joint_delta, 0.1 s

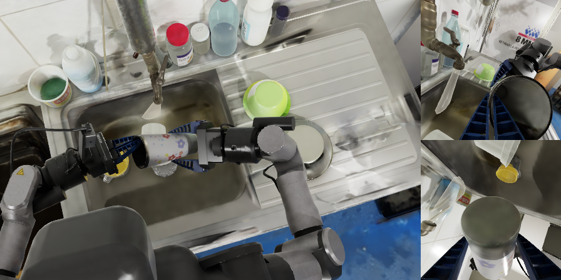R joints -5 -38 -1 -88 -102 68 -22, 363 -160 284, 34 85 -41, -90 17 -40, 68. L joints -25 17 -24 -69 -60 -55 -8, 393 -79 317, 22 -98 -2, -90 -21 38, 5. Camera 32 -171 1433, 27 -7 -96, -25 -97 0

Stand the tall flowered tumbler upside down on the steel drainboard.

R499499502499503500505460 L500502498499503503500495
